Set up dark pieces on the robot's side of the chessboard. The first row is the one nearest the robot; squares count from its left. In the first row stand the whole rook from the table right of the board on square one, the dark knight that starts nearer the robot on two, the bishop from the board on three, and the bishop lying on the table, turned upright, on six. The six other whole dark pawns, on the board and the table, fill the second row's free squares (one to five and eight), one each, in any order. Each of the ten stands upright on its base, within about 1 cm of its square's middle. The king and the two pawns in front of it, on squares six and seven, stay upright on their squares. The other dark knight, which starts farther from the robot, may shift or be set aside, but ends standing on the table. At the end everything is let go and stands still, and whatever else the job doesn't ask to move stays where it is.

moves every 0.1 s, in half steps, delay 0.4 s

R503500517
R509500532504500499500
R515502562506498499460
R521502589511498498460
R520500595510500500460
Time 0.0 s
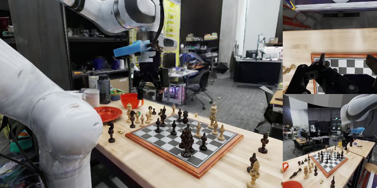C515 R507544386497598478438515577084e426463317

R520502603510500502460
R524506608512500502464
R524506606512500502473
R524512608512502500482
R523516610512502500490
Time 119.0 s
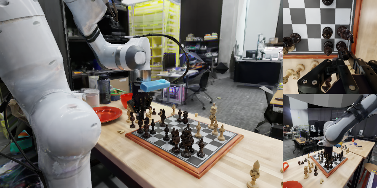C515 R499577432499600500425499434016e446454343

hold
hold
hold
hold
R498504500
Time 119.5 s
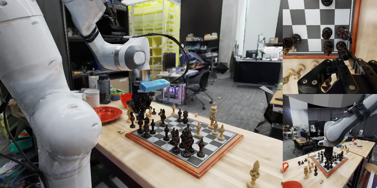C515 R500576432500600500424500435016e446454343

R498508500
R500508500500500500514
R500506502500500500511
R501506504500500500511
R501504504500500500505
R501504504
R501504504
R501504504
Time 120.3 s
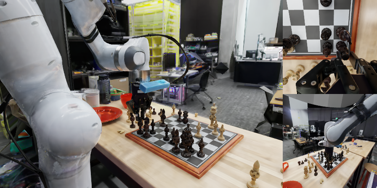C515 R500577431500600500424500435027e446454343

R500504502
R500504502
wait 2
R500486502
R500468502
R509436508
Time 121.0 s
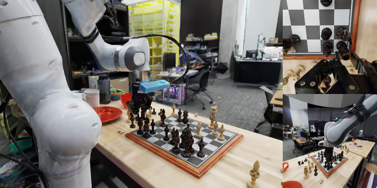C515 R500577431500600500424500435027e446454343

R516404511
R539404521
R558416531
R571436535
R582458539
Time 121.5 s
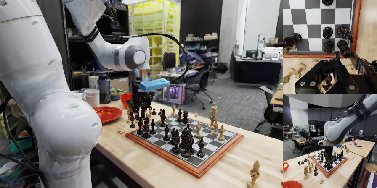C515 R501571434501600501424501435027e446454343

R589474546495498505500
R587486546495498505500
R589492548493498507500
R591494551493498505500
R581492545493498505500
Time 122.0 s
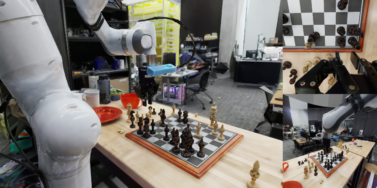C515 R513561441503600503424504435027e451454345

R583494547495498505500
R585494548495500505500
R571494537495500503500
R575498538493500503500
R579502538493500503500
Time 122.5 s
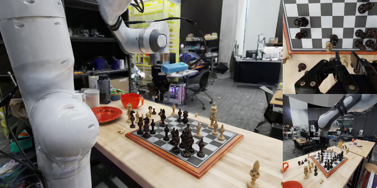C515 R526561450502600503424503435027e463456354

R582506541493500503500
R584510541495500503500
R577516536495500503500
R568518530495500503500
R551512519495500503500
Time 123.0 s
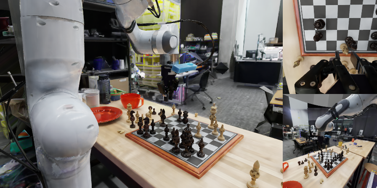C515 R538563458502600502424503435027e475459362

R542512514495500503500
R535510508
R534508504
R528502501
R525502498
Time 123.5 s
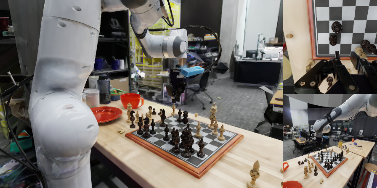C515 R546568464500600503424502435027e483464367

R521502496
R521504496
R521502496
R521504498
R521504498
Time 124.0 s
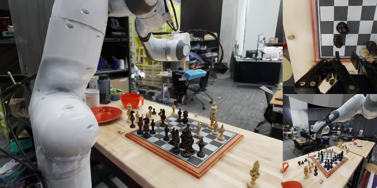C515 R548571465499600502424501435027e487466370

R519500497
R519496497
R521492498
R521490498
R521490498
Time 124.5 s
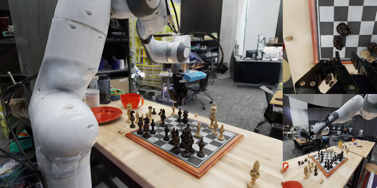C515 R549574465499600501424500435027e488467370

R516492499
R509496497
R502498498
hold
R499500496
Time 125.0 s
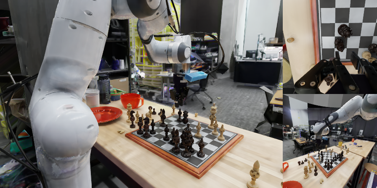C515 R551573465500600501424501435027e488467371

R497498495
R498498498
hold
hold
hold
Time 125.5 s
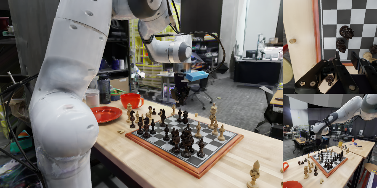C515 R551573465500600501424500435027e489468371

hold
R500510500
R500518500
R500520500
R500522500
R502522502
R504522503
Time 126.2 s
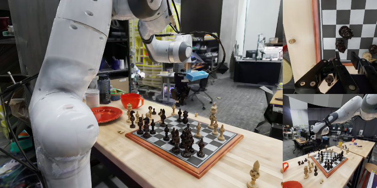C515 R551574465499600500424499435027e489468371

R504518503
R503518505
R503518505
R503514505503500496490
R504510503503502496490
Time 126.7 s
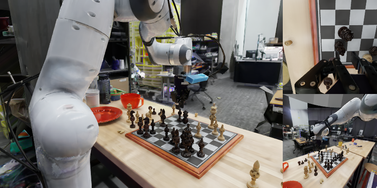C515 R551577464498600499425498434027e490469372

R503508505503502496492
R503506505
R503504505
R501504504
R501504504
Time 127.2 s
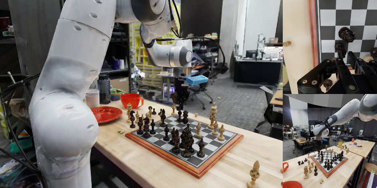C515 R551578464498600498425498434017e491469372

R498504500
R496504497
R496502497
R496500497500500500483
R498498498500500500483
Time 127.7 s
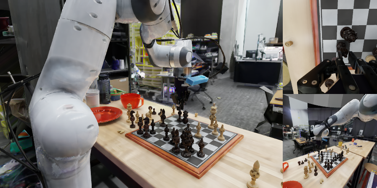C515 R552578465499600500424499435017e491469372

R498496498500500500484
R498496498500500500491
R498496498500500500491
R498496498500500500491
R498496498
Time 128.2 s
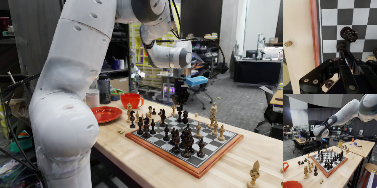C515 R552579465500600500424500435009e491469372

R498498498
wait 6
R500484502
R500466502
R500430500
R498398500
R491370492
R484356489
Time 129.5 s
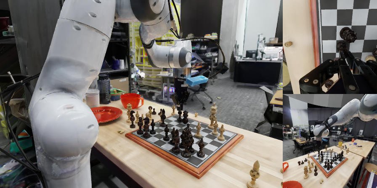C515 R552577465501600500424501435009e489468371

R465390467
R450430449499494504491
R439468430499494506491
R450492436499494506491
R447500430499496506491
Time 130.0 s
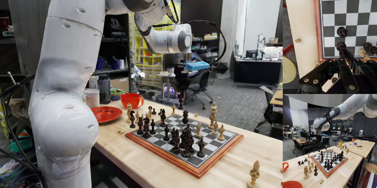C515 R550555462502600500423502437009e482463366

R446502425
R441502420
R456500439
R454500437
R451500434502494498491
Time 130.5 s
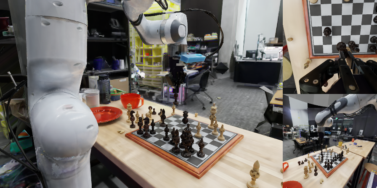C515 R540553451500600499423499436009e471458358

R451502432504494501491
R446504427
R445508423
R453508435
R450520436
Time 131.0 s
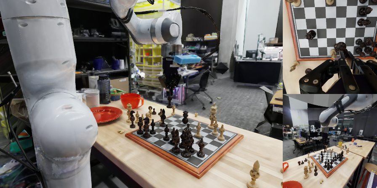C515 R532553441500600499423499436009e461455351

R448530438
R461526457
R472540473
R484554489
R490568498
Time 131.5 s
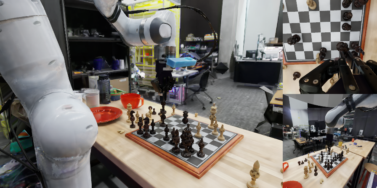C515 R522556427500600499423499436009e449454343

R495570503
R496554509
R500546514
R499540516
R499538516
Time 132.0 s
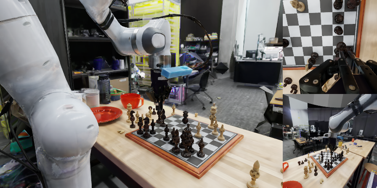C515 R520566422501600500423501436009e446454340

R499528516
R499526516
R499522516
R499524516
R499524516
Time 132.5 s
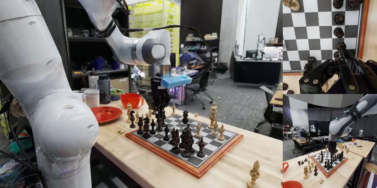C515 R520572422501600500423501436009e449454342

R499524516
R499524516
R499518516
R499514516
R499510516
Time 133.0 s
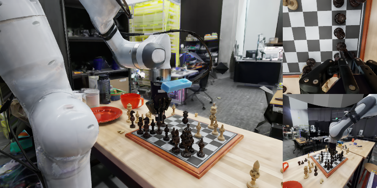C515 R520575422500600500423501436009e450454343

R500508514
R500506514
R500506514
R500506512
R502504511
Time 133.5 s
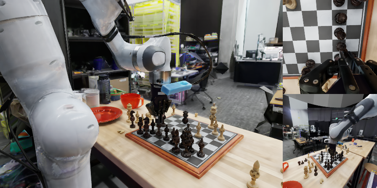C515 R519577423500600501423500436009e452454344

R505500507
R507496505
R508496503
R506496501
hold
hold
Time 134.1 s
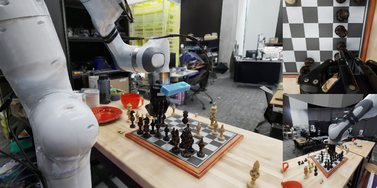C515 R519578424500600501425500434009e453454345

hold
R496500497
R496500497
R496500497
R496500497
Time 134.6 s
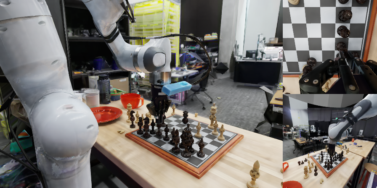C515 R520578425500600501425501434009e453454346

R498498498
hold
hold
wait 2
R503500494
R508502491
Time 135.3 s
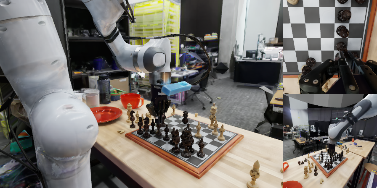C515 R520578424500600500425500434009e453454346

R508504491
R505506493
R503506494500500500514
R501506496500500500511
R501506496500500500511
R501506496
R501506496
R501506496
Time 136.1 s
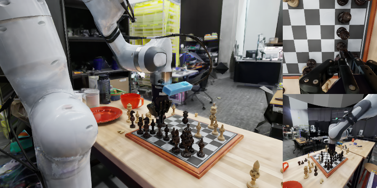C515 R520578424500600500424500435016e453454346

R501506496
R500504498
hold
hold
hold
R500486500
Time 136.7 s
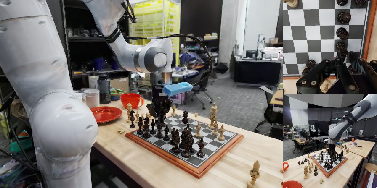C515 R520578423499600500424499435020e453454346

R500470500
R504442513
R504416523
R508412548
R510420567
R513446577498500500514
R516470582496502501514
R516490582495504503512
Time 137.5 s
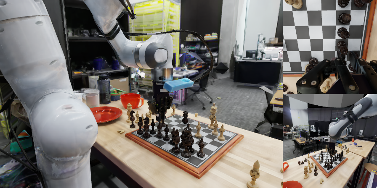C515 R522569426500600501425501434020e453454345

R517500578493504503500
R513502561493504503500
R511502553493504503500
R508500546496506501500
R507496542496506501500
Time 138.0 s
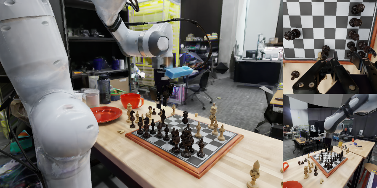C515 R525564438501600503426503433034e456454348

R502494533496506501500
R501496531496504501500
R501496529496504501500
R501498529496504499500
R501498527496506499500
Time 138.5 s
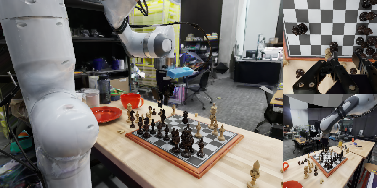C515 R527566444500600502426501433034e463455353

R502500525496506499500
R500504522496506499500
R501502518496504499500
R499500516
R499496516
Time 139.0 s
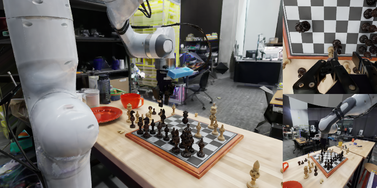C515 R528567447500600502426501433034e465456355

R499494516
R500492514
R500492514
R498494512
R499496506
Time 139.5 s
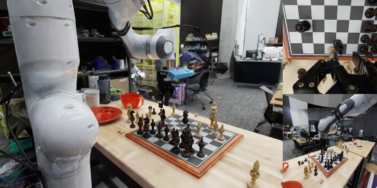C515 R528567448500600501426501433034e467456356

hold
hold
hold
hold
hold
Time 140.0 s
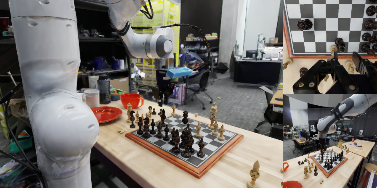C515 R528567450500600501425501434034e467456357

hold
R500512498
R502526498
R502536498
R502540500
R504538503
R504528503
R502524500
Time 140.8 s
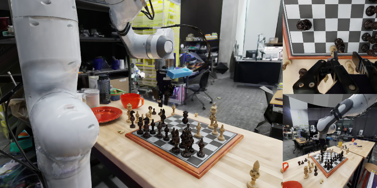C515 R528568449499600499425499434034e468457358

R502522500
R500524498
R500522498
R500522498
R500520498
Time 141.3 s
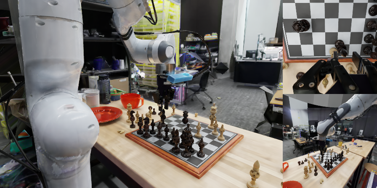C515 R528573450499600498425498434034e471458360

R500516498505500497489
R500512498505500497489
R500510498503500496491
R500508498
R500508498
